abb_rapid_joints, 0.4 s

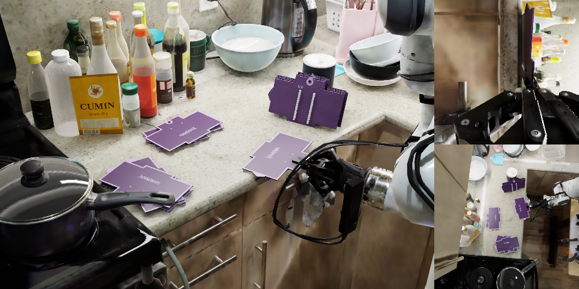R joints -39 50 -7 -128 117 85 -84, 520 -205 5, 94 34 0, 0 0 100, 3. Camera -243 638 764, 66 -52 -54, -62 -78 0
MoveAbsJ [-39.4,49.7,-6.7,-128.0,116.9,85.5,-84.1], vmax, fine, tool0;
g_MoveTo 3.4;

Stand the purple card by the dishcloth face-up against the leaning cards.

MoveAbsJ [-39.2,43.3,-7.1,-132.2,116.3,86.5,-82.2], vmax, fine, tool0;
g_MoveTo 0.0;
